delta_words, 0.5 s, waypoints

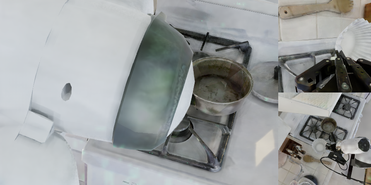R -47 712 767, 1 86 52, 28 -50 82, 3. Camera 852, 1 73 68, 100 -1 0

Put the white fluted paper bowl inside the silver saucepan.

R right 166 up 33 near 37 tipnear 12 ccw 1 tipright 3 close 3
